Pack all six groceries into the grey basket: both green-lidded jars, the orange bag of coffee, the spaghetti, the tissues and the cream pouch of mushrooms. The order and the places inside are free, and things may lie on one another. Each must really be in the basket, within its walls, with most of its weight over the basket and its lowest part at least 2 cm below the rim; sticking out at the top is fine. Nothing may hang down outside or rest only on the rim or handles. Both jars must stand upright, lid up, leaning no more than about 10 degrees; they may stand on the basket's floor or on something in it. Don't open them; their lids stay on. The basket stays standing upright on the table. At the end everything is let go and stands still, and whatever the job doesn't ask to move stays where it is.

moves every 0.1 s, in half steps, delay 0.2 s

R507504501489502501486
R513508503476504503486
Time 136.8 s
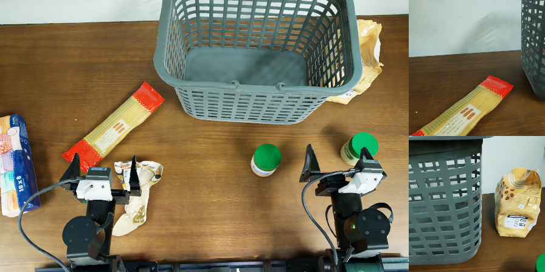C569 R570677310501506600600509498119 L444678307502509600600501498119

R517502504466506505493
R519480506468506506500
R522476508468506506500
R522480511467506508500
R522482514467506508500
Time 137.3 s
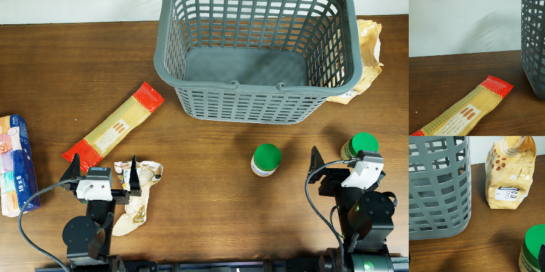C569 R574684310505531595599509491105 L444678307502509600600501498119

R524480515467506508500
R525480517468506506500
R527480518468504506500
R530482521468504506500
R531484522466502505500
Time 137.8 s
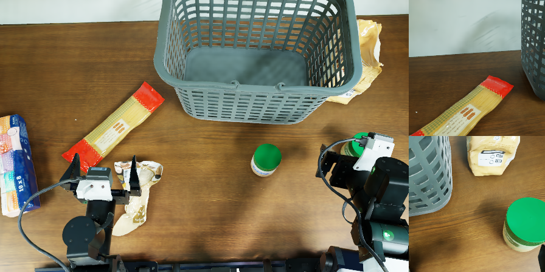C569 R579686310509561579598510481105 L444678307502509600600501498119

R531484525466502505500
R534484525468502504500
R536486526469504505500
R537486524469504505500
R540488527466504505500
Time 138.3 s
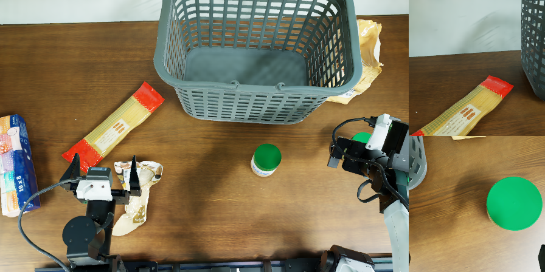C569 R585689311507583555596509474105 L444678307502509600600501498119

R542492528466504505500
R542496531466504502500
R540496530469504502500
R534494525480502499500
R531494525484504497500
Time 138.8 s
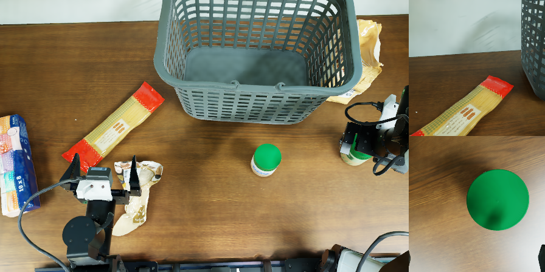C569 R590691313501596527595507469105 L444678307502509600600501498119

R527492521483502498500
R527496524483504498500
R526496522489504498500
R524496521487504497500
R523496520486504498500
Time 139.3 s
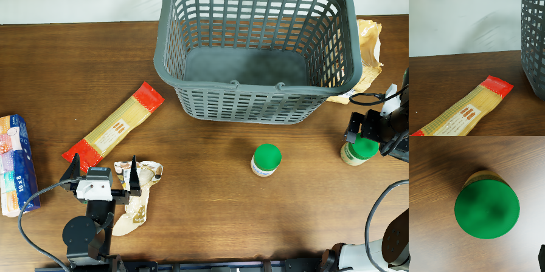C569 R594693316498600508594504467105 L444678307502509600600501498119

R523500523483504498500
R518498519490504496500
R517496517498504496500
R514492512501504496500
R512492511
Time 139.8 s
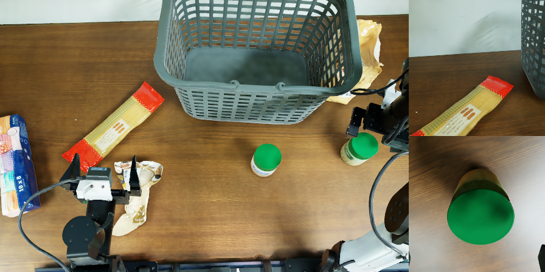C569 R596694318497600496594502466105 L444678307502509600600501498119

R512494511
R512494511
R509496508
R506498502
hold
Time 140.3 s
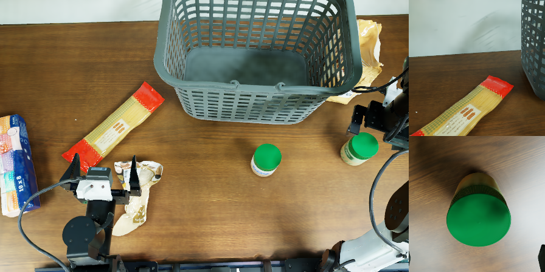C569 R597693319498600497594501466105 L444678307502509600600501498119

hold
hold
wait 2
R502526501
R503550503500498500500
R501552496
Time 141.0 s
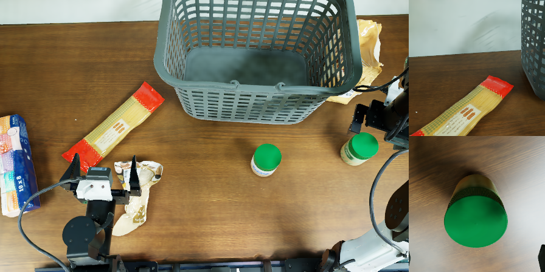C569 R598693320499600497594500465105 L444678307502509600600501498119

R496556486493498502500
R498552487
R496550486
R495546485495496503500
R495540485495496503500
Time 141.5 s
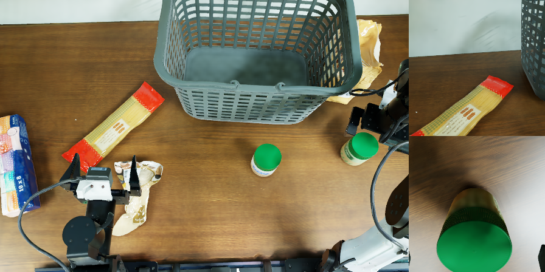C569 R599701321500600499593500464105 L444678307502509600600501498119

R495534485496496502500
R493532486496496502500
R493532486496496502500
R493532486496496502500
R492532485495496503500
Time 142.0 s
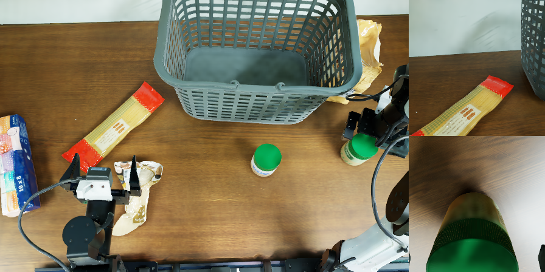C569 R599706321499600499593500464105 L444678307502509600600501498119

R493526486496496502500
R493520486496496502500
R493516486496496502500
R493514486496496502500
R493514486496496502500
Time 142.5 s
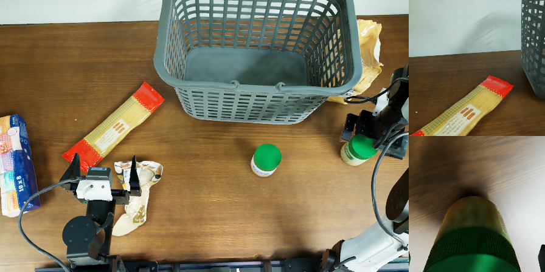C569 R599709321499600498593500464105 L444678307502509600600501498119

R493514486496496502500
R495510490
R497506495
hold
hold
hold
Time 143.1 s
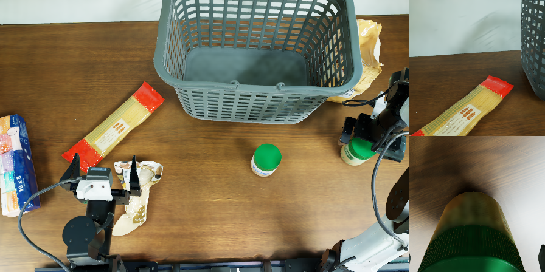C569 R598710319499600496594500465105 L444678307502509600600501498119

hold
R499500502500500500494
R499498502500500500494
R499498502500500500488
R500498500500500500488
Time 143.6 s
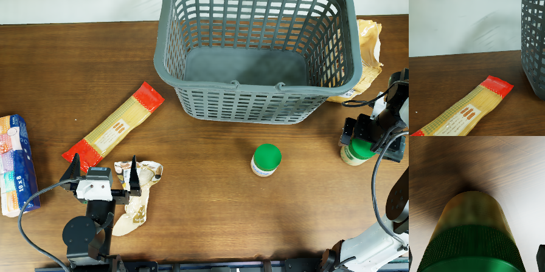C569 R598710319499600496594500465101 L444678307502509600600501498119

R502498501500500500488
R502498501500500500488
R500496503500500500488
R500496503500500500488
R502472504503500500488
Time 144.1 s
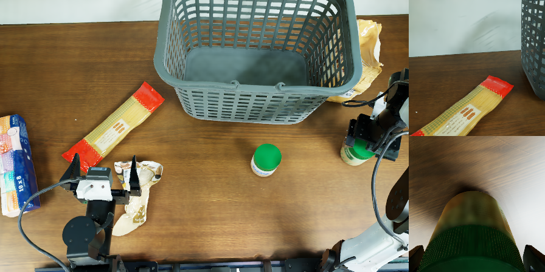C569 R598710319499600496594500465078 L444678307502509600600501498119

R505446507504500498488
R506406511510498498488
R510376522521498494494
R512350523531496492494
R511334520538496490494
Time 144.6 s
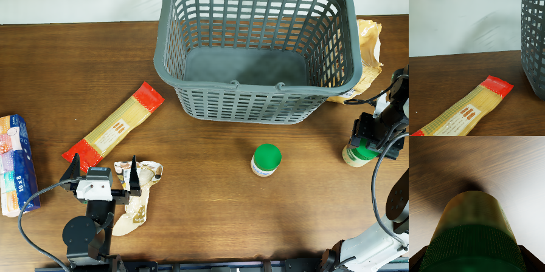C569 R598705317497600492594500466067 L444678307502509600600501498119

R508330518542494489504
R505334512543494490500
R496336510545492491500
R491336508545490491500
R480336511546490493500
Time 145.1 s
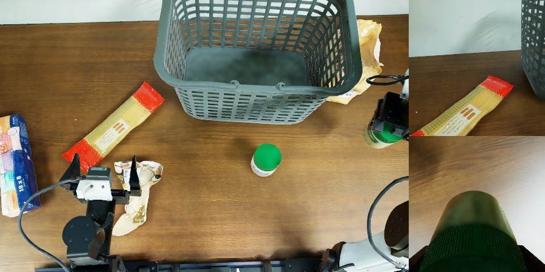C569 R600676320503599510595500469067 L444678307502509600600501498119

R473336513549488492500
R457340518551486494500
R443344522551484494500
R419360535546482495500
R405374545544482498500
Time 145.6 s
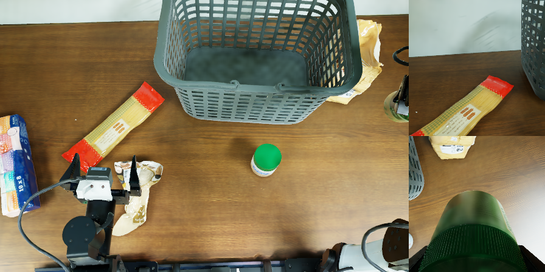C569 R598648322508594534597501474067 L444678307502509600600501498119

R430418532530490502500
R466460515514500505500
R489486504506504505500
R493488502505504504500
R493484499507502504500
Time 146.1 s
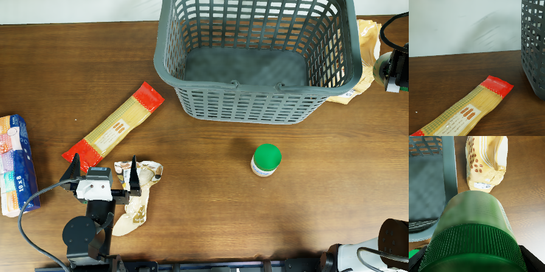C569 R585631329506585552599502485067 L444678307502509600600501498119

R493482499507502504500
R493484499506502502500
R493486499507500501500
R496492499
R498494496
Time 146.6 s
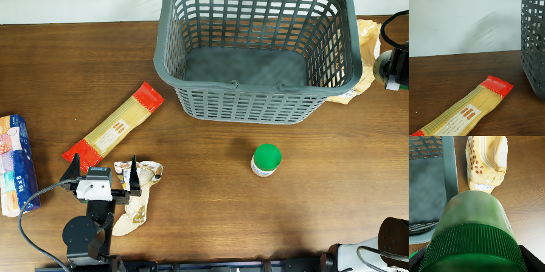C569 R585631329506584553599503484067 L444678307502509600600501498119

R500496494
R498496496
R498498496
hold
R500504500
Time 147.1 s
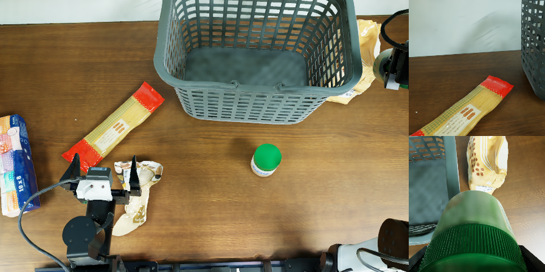C569 R585629329506583555599504484067 L444678307502509600600501498119

R502504501
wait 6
R476494519502496501500 L487506499490496499490
R453486536504492501500 L473510498480492499490
R453484536506494500500 L474506499482494500495
R452494540503496500500 L477492499484496500500
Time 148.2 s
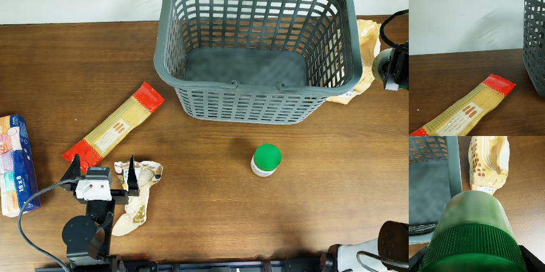C569 R583629330504583556599504486067 L442680307500512599600501500112

R449498546503498500500 L479494497480498499500
R443500554503498500500 L474498496476496497500
R446514556500498500500 L471496496477498499500
R450522557498500499500 L470496498477498499500
R450526557498500499500 L472498499477498499500
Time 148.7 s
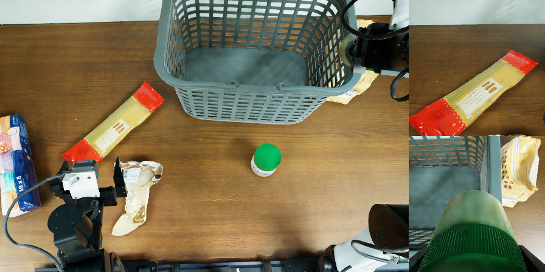C569 R569629339498582557600506495067 L434683306491530595600500510110

R453534557497500497500 L470498498476500497500
R457540555497500497500 L466498497476498497500
R460544555494500498500 L464496498477500499500
R465554552490500496500 L463496497477500499500
R468564552488498495500 L459498496477500499500
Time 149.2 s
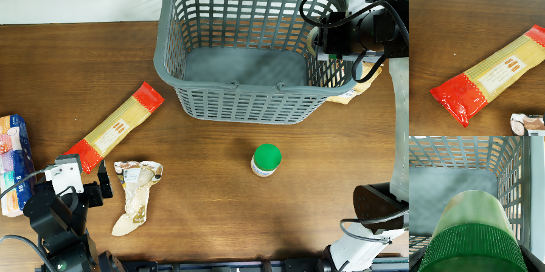C569 R558637349494584554600506501067 L425687304485549586598499518110

R472564547488498495500 L459498496477500499500
R474564541488498495500 L456498496477500499500
R477572538487498494500 L451498495477500499500
R479572540488496495500 L449498495477500499500
R484580531484496494500 L446500492477500499500
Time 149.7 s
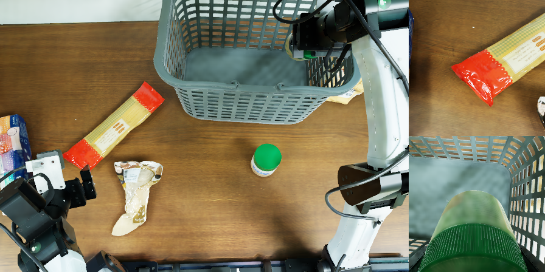C569 R551651358494589544600505504067 L416690300483567573597499524110

R487592521477494493500 L443502490476500500500
R486598517474492493500 L441502488476500500500
R489602506470490492500 L435504486476500500500
R494598495470488492500 L429506481473498500500
R495588490473488492500 L429506481473498500500
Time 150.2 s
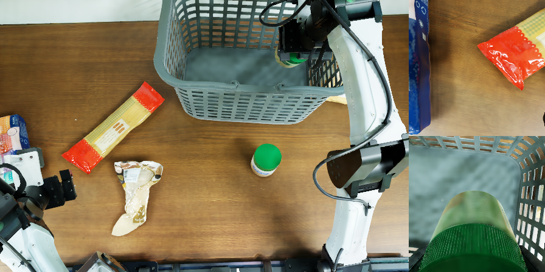C569 R549667363495594533600503505067 L405694297485581557596499527110

R500584479471486493500 L428510479473498500500
R505592470467486492500 L428514477472496499500
R508590467467488492500 L433514476474498499500
R512586465470490492500 L439516479476498500500
R515578465474492493500 L445514481479498500500
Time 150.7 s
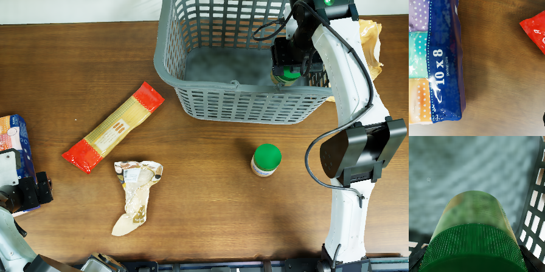C569 R549682360497599515599501511067 L392698292488591540595499531110

R512568471478492494500 L454514483482498500500
R510550477483494496500 L459510486484498500500
R509540484487496497500 L473504492490500502500
R509540489491496498500 L483500496
R508540491491496498500 L489496498
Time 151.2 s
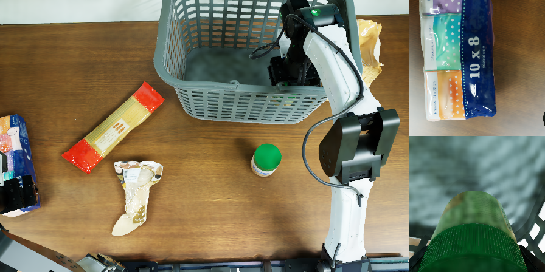C569 R550694354500600501599500515067 L384701288489595528595502532110

R509532489493498496500 L490496499
R509526492494498498500 L490496499
R509526492494498498500 L492496501
R509524492 L493498502
R509520492 L496500502
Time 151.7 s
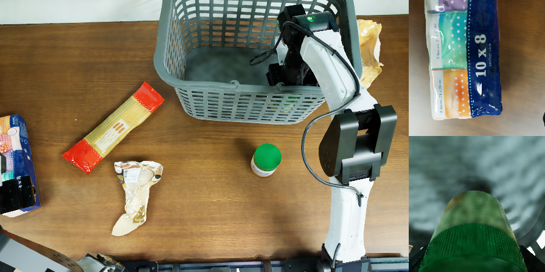C569 R550700353500600498599500517067 L383701288488596527595503532110

R508514494
R508504497
R508502497
R507502498
R508502497
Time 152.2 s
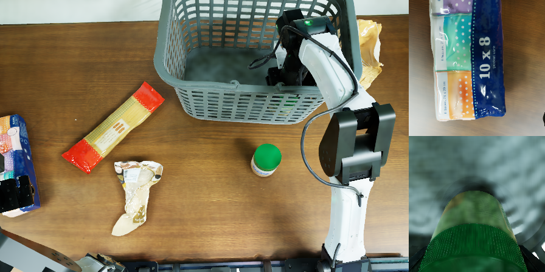C569 R550703352501600497599500517067 L382701288488596526595503532110

R507500498
R507500498
R504500498
hold
hold
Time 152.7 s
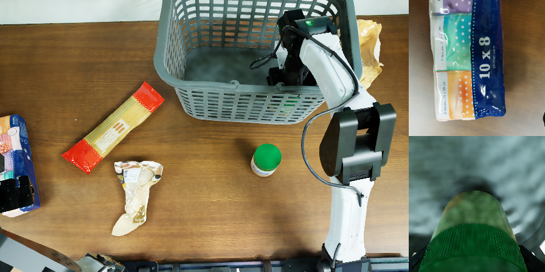C569 R551703352501600497598500517067 L382701288488596526595503532110

hold
R500500500500500500522 L496524507
R500500500500500500522 L492544515
R500500500500500500513 L497544513
L509550505497498495500
L512550505497498495500
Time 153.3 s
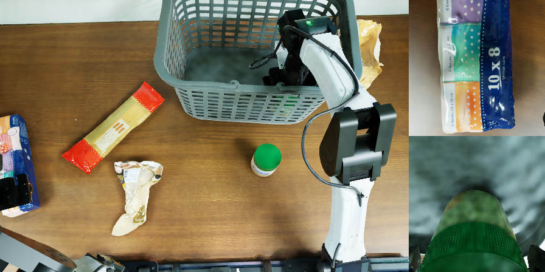C569 R551703352501600497598500518088 L379703290486595527595505532110

L512550508497498495500
L517546504497500495500
L516538506
L517536504
L517534504
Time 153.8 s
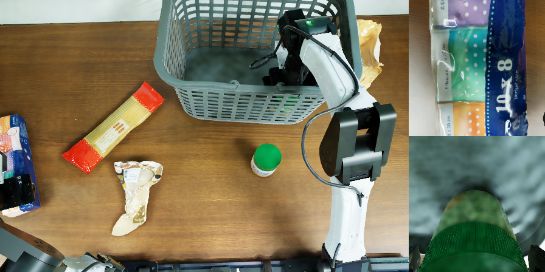C569 R551703352501600497598500518088 L378710291486595527595504532110

L519534503
L517532502
L517530502
L518526500
L518520500
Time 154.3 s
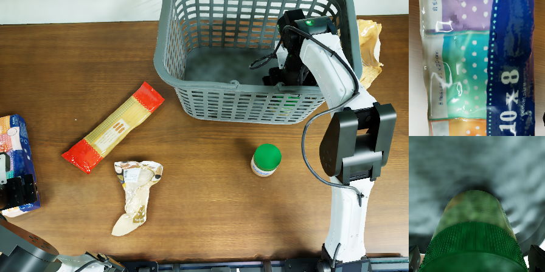C569 R551703352501600497598500518088 L377714292486595527595505532110

L518518500
L518516500
L518516500
L518516500
L514512499
L508508499
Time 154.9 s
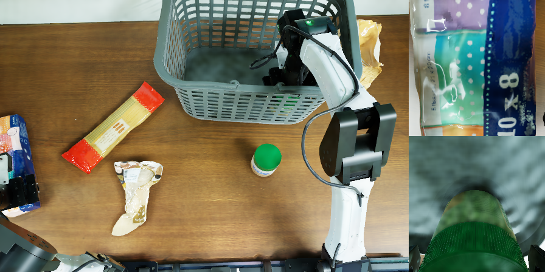C569 R551703352501600497598500518088 L378715292487596526595504532110

L504504501
hold
hold
hold
hold
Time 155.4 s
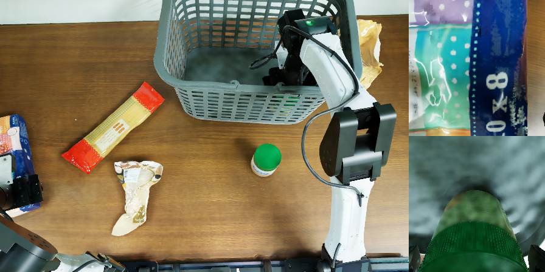C569 R551703352501600497598500518088 L379717292488596526595503532110

R499470504 L500500500500500500460
R496440507 L500500500500500500460
R494442519507500501500 L500500500500500500460
R491450532514502502500 L500498500500500500460
R488452529514502502500 L500498500500500500460
